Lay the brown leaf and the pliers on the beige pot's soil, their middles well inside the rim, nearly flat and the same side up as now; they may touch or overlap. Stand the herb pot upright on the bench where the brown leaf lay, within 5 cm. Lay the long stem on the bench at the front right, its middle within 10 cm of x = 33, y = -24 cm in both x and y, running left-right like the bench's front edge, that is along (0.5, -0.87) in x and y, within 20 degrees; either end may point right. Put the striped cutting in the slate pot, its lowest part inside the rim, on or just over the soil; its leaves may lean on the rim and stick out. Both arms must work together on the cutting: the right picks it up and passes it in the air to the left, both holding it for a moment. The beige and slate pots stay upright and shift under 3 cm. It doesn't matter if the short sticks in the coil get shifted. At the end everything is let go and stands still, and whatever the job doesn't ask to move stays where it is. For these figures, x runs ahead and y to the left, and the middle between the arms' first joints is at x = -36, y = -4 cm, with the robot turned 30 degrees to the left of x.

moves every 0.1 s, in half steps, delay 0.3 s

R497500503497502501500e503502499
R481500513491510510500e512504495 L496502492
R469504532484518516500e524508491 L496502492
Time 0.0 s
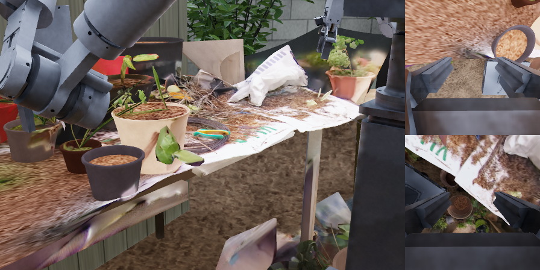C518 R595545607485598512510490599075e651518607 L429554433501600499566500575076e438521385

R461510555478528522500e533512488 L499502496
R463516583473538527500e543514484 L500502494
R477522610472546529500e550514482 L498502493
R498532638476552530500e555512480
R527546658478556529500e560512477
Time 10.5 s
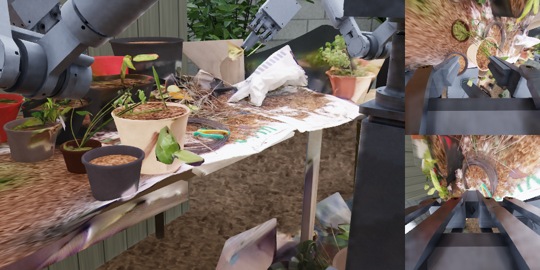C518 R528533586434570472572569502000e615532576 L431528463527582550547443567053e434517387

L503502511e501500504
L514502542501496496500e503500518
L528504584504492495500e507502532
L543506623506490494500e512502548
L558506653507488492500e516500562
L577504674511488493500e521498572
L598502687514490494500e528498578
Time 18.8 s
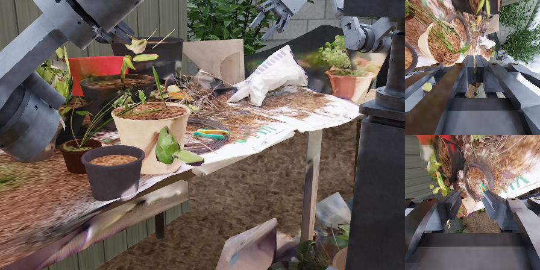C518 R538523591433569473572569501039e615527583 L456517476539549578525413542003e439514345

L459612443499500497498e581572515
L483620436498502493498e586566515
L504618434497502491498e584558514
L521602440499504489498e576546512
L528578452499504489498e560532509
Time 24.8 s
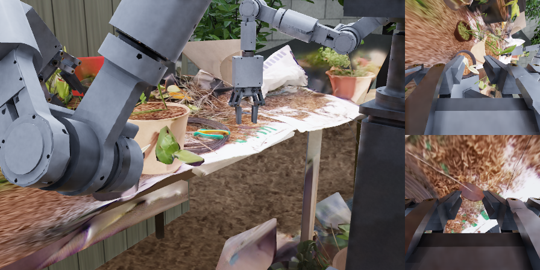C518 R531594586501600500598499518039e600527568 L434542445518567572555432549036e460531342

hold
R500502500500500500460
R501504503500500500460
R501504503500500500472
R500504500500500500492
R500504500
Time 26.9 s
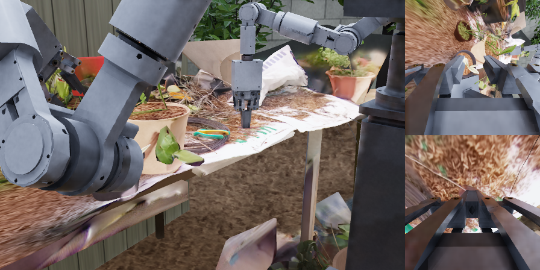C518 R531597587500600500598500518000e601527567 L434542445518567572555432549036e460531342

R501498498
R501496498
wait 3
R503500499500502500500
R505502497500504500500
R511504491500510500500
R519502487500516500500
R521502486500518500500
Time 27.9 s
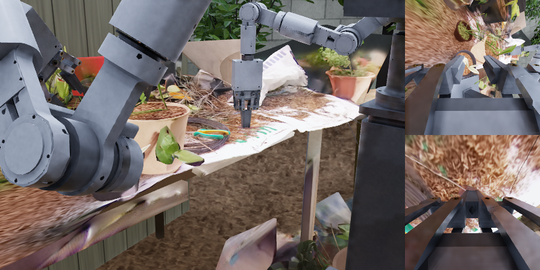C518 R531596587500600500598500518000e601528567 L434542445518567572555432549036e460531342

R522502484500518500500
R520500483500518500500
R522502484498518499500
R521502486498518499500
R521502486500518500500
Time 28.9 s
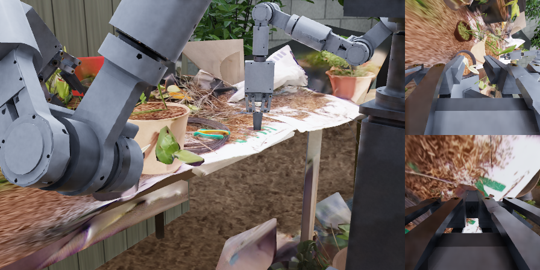C518 R540596580500600501599500487000e609535560 L434542445518567572555432549036e460531342

R524506485512518516500
R522508484509516518500
R522508484508516515500
R519506487505512510500
R516508488501510504500
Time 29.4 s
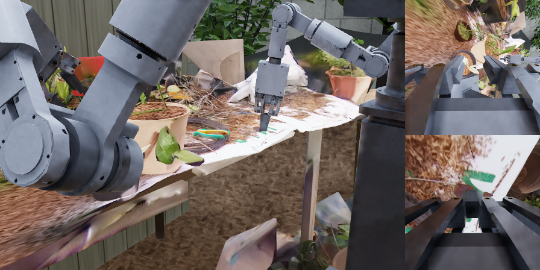C518 R544596577488599509595514472000e619542551 L434542445518567572555432549036e460531342

R516508488497512501500
R516506490497512501500
R516504490498510499500
R514504490498510499500
R514506490498510499500
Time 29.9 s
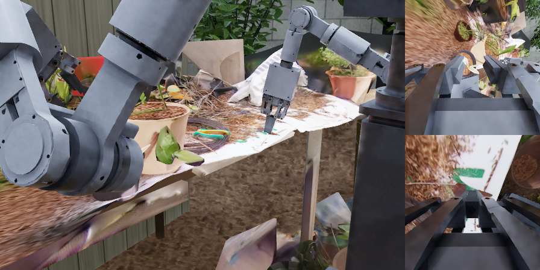C518 R548597575482597513590522462000e628546545 L434542445518567572555432549036e460531342

R513504492497508501500e512504502
R511504491497508501500e513502506
R511504491498506499500
R510502495498506499500
R508502494498506499500
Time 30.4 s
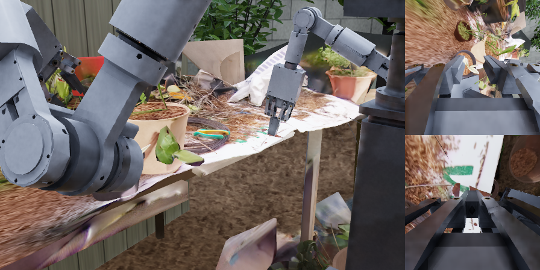C518 R550598572482597513586522454000e630547542 L434542445518567572555432549036e460531342

R508504494498506499500
R508504494
R506502496500504500500
R505502497
R506502496498504499500e510502509
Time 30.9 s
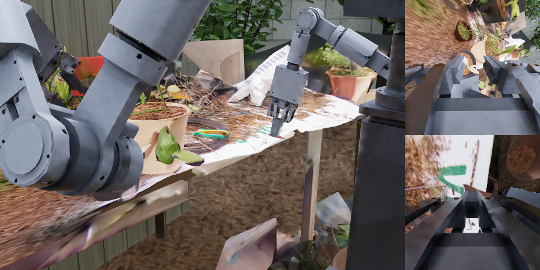C518 R552598571483598513584521450000e632547542 L434542445518567572555432549036e460531342

R508502496497506501500e509502511
R508502496
R505502497500504500500
R505502497
R506502496500504500500
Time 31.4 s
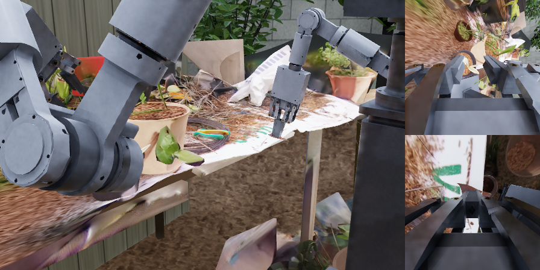C518 R553599570482598512582521447000e633548542 L434542445518567572555432549036e460531342

R507502498
R507502498498504499500
R506502496
R505502497500504500500
R504502499e505500510
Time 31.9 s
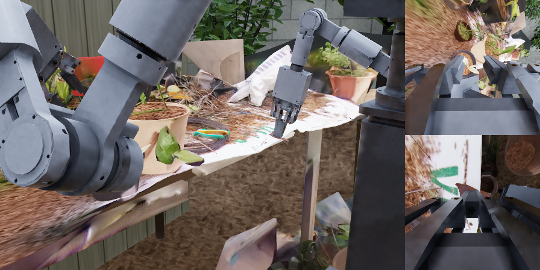C518 R554599570483598513580522445000e635548541 L434542445518567572555432549036e460531342

Re505500512
hold
hold
R500500500
hold
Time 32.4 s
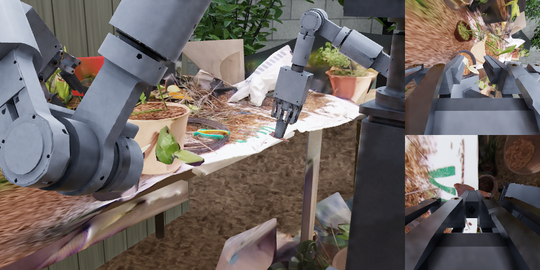C518 R555599569483598513579522443000e635548541 L434542445518567572555432549036e460531342

R502498501
R503496499
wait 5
R503492499501500503514
R505484497503500503505
R508488494507500511508
R509494492513498519500
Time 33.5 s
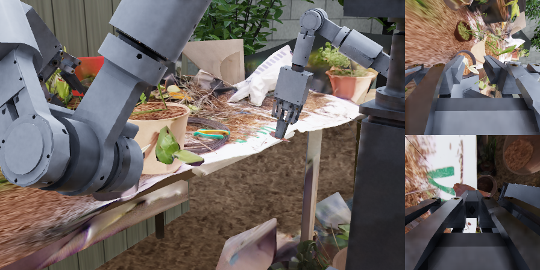C518 R555599569483598513579521443000e637548541 L434542445518567572555432549036e460531342

R514502488517498524511
R516504488520500529509
R518504489522498530515
R521506488522498530510
R519506487522498530515
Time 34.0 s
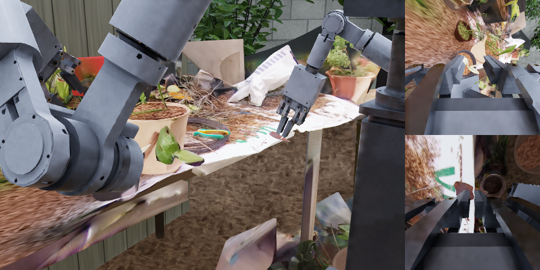C518 R557597567468592523575540447010e652549535 L434542445518567572555432549036e460531342

R521504488522498528510
R518506489522498528515
R516508490522498528510
R508510494516498522511
R501512498512498514506
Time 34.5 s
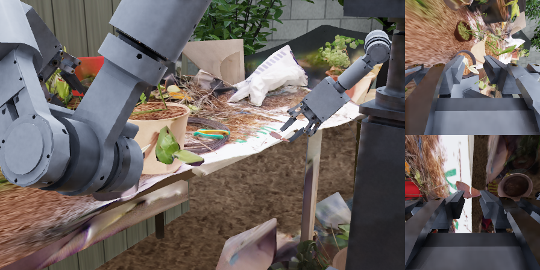C518 R561597564443572540559569458030e685544525 L434542445518567572555432549036e460531342

R490512505508498509500
R487514508
R484514512
R481514513
R481514513
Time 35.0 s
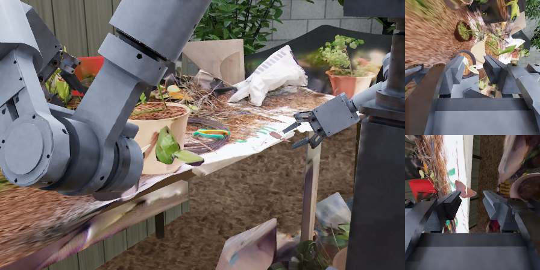C518 R561600563433558546548581468041e696538517 L434542445518567572555432549036e460531342

R482514511
R489498507500500500488
R495480503500500500488
R498472499500500500477
R500468500500500500488
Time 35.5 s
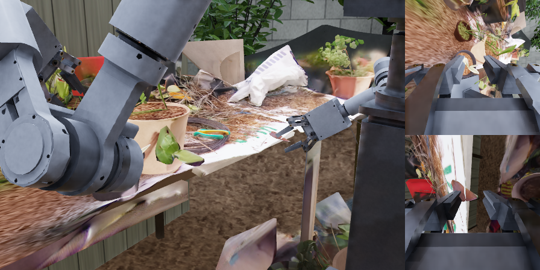C518 R557603566433558546548582468040e692540520 L434542445518567572555432549036e460531342

R500464500500500500476
R499460502500500500484e502498492
R500466500500500500494e501498490
R502468501
R500482500
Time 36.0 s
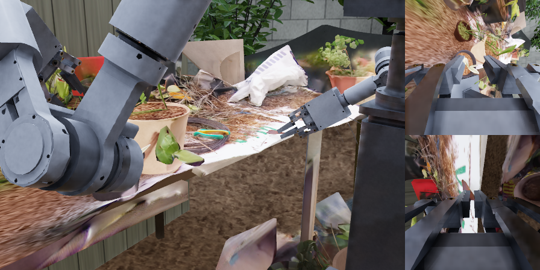C518 R556595567432557546548582468004e692540521 L434542445518567572555432549036e460531342

R500496500
hold
hold
hold
R488488492500498500500
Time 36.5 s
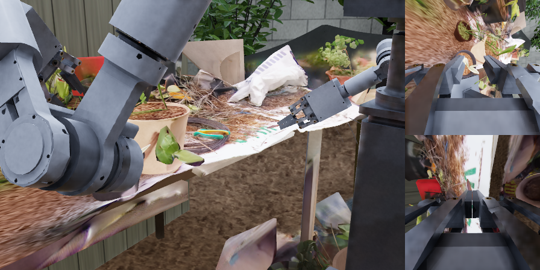C518 R556590567432557546547582468000e691540520 L434542445518567572555432549036e460531342

R476478482500494500500
R454458466500490500500
R439446455500488500500
R428436450499486502500
R427434447499484502500
R427432447499484502500
R427434447497486501500e412518493
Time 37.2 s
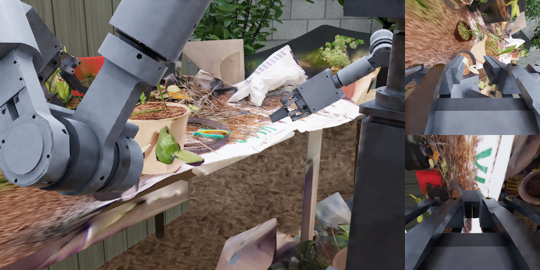C518 R547581560430558542551582472000e683544522 L434542445518567572555432549036e460531342

R425434447497486501500e405514495
R425432445500484500500
R425432447500484500500
R425432447499484502500
R428434448499486502500e394498529
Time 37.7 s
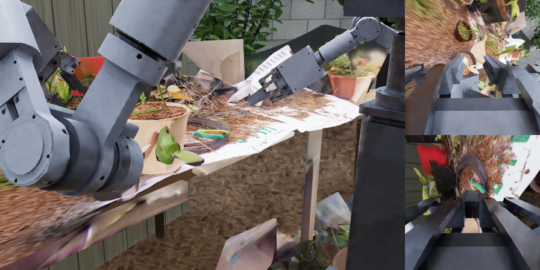C518 R528564546425558531554581479000e661548522 L434542445518567572555432549036e460531342

R432436449499486502500e391492539
R446450464502488501500
R464466476500492500500
R483484486e467494523
R495494496e486500525
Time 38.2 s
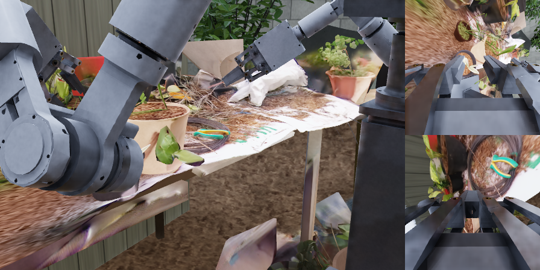C518 R510548533421558520556582486000e636548526 L434542445518567572555432549036e460531342

hold
hold
hold
R485500487502496501500e492498506
R452500453501484503500e469494524
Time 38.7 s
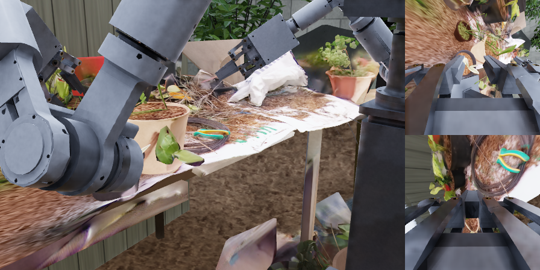C518 R506545531420558518556582488000e628547529 L434542445518567572555432549036e460531342

R417504417501470504500e442486549
R396510399501462504500e422474567
R393516403502462501500e409462576
R400518424503468499500e406452577
R412518453501476498500e417448570
R431514480499486497500e436454555
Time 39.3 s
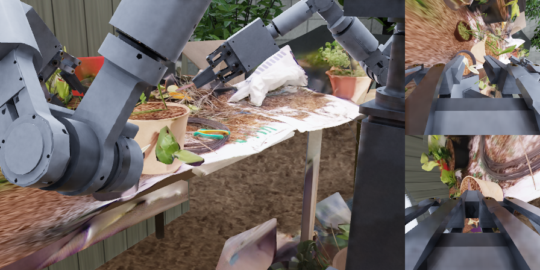C518 R489548512418557500557582501000e617543539 L434542445518567572555432549036e460531342

R457508497499494497500e460470533
R483500501e485488514
hold
hold
hold
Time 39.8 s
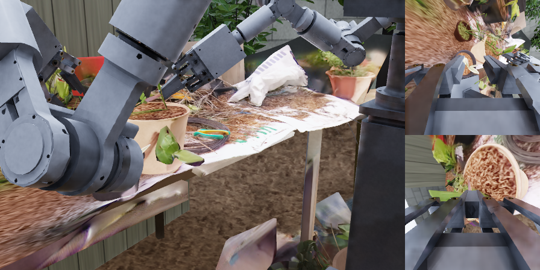C518 R471551503420558487557581510000e600533552 L434542445518567572555432549036e460531342

hold
R498508499
R498516499
R498512499500500500524
R500504500500500500524
R500500500500500500520
R501500498500500500505
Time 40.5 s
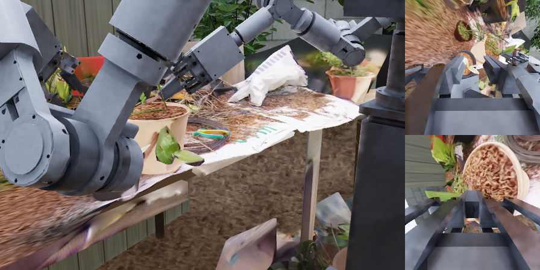C518 R471553503420558487557581510002e600533553 L434542445518567572555432549036e460531342

hold
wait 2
R508496502
R518492504
R523490505
R523488507503498499500e503496522
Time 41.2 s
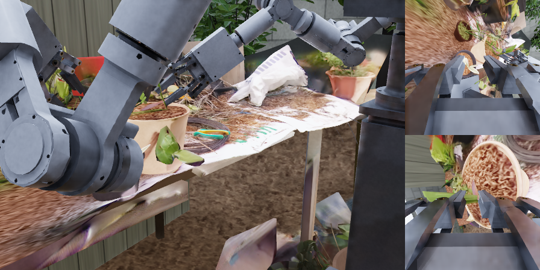C518 R471552503419558487557582510023e600533553 L434542445518567572555432549036e460531342

R515492507e498494520
R501484517507496492500
R496474526512492483500
R485462535517490478506
R480460538519490474506
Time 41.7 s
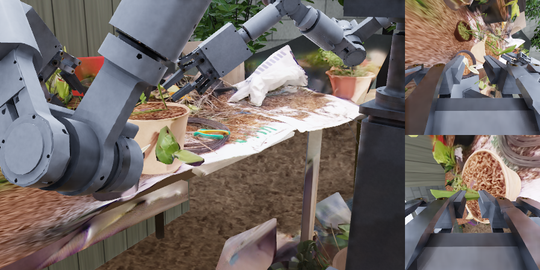C518 R476551504421560487559580512023e600531556 L434542445518567572555432549036e460531342

R478458537519490474508
R479460533518490476505e431424480
R484468524514492483500e454450473
R491480514508496488500
R496490507504498495500
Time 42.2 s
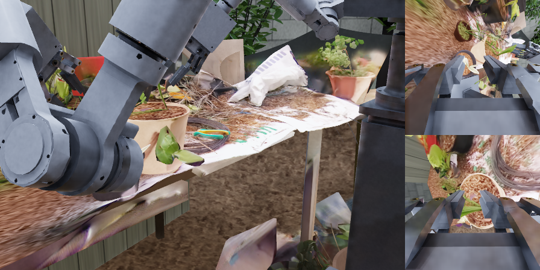C518 R472543515437577492573562529029e582514560 L434542445518567572555432549036e460531342

R497496501
hold
hold
hold
R498520518503498497500e502502507
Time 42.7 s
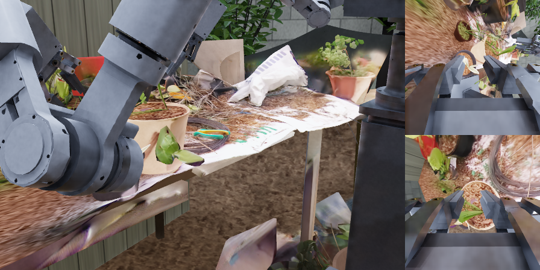C518 R470539518443582495576555535031e576507557 L434542445518567572555432549036e460531342

R499572569508494488500e512508527
R506632632514492481500e527518548
R521670679518494476500e539524563
R541676694517494474500e543522564
R552648674513496479500e539518556
R541594616506498487500e528512536
R518538548e510504514
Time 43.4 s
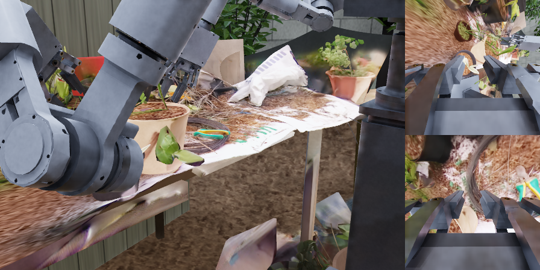C518 R473567546455590500580539546031e581510566 L434542445518567572555432549036e460531342

R502506507
hold
hold
hold
hold
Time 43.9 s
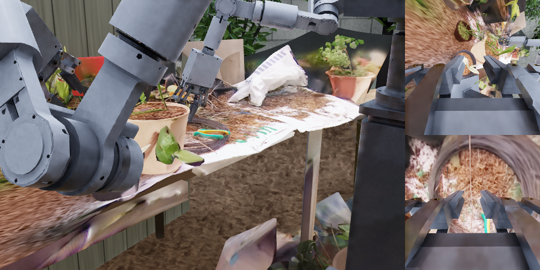C518 R480585567464593504582530549031e586513573 L434542445518567572555432549036e460531342

R494506504503498503500
R488510511504496506500
R487512515504496508494
R487514515502496507494
R488514513502496507491e510518488
R488514513504496508500e511520485
R488518511503496505495
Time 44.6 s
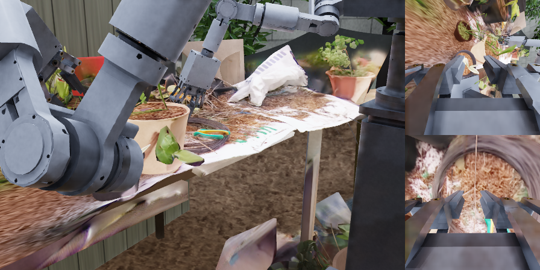C518 R477586568459591505579533552028e587514573 L434542445518567572555432549036e460531342

R487518506501496504500
R489518507
R489520503
R494512500
R494510498e496506480
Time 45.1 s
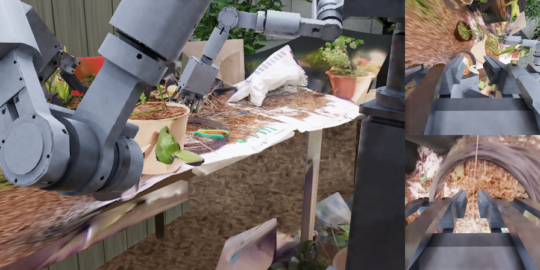C518 R474590572454589506575535556019e589516571 L434542445518567572555432549036e460531342

R492514499e495506477
R494512498
R498506499500500500481
R499500502502500501481
R499500502502500501491
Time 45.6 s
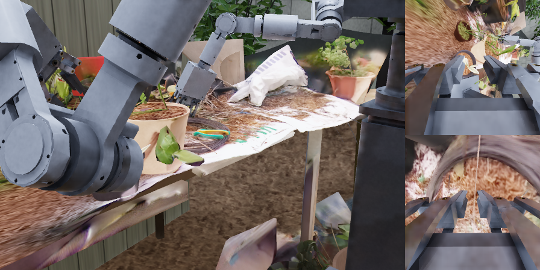C518 R472594572454589505575536555019e588517568 L434542445518567572555432549036e460531342

hold
hold
hold
R506484502
R509468505
